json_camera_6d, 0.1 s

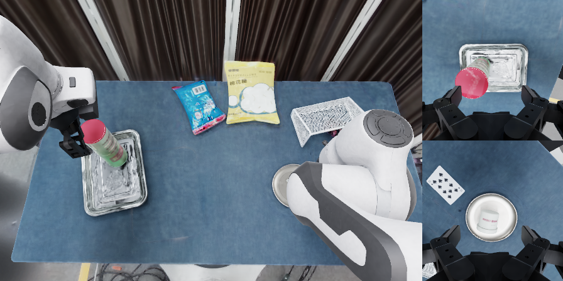R 264 103 726, 2 37 93, -78 58 -22, 85. L -283 -16 656, 3 37 93, 22 90 -37, 85. Camera 863, -2 -39 -92
{"right": {"position": [0.264, 0.103, 0.726], "rotation": [0.623, 0.722, -0.302, -0.782, 0.583, -0.219], "gripper": 0.085}, "left": {"position": [-0.283, -0.016, 0.656], "rotation": [0.975, -0.218, 0.052, 0.221, 0.902, -0.371], "gripper": 0.085}}

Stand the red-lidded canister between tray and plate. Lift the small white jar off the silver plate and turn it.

{"right": {"position": [0.264, 0.115, 0.761], "rotation": [0.506, 0.794, -0.338, -0.863, 0.474, -0.177], "gripper": 0.085}, "left": {"position": [-0.296, -0.031, 0.687], "rotation": [0.962, -0.257, 0.091, 0.272, 0.885, -0.377], "gripper": 0.085}}
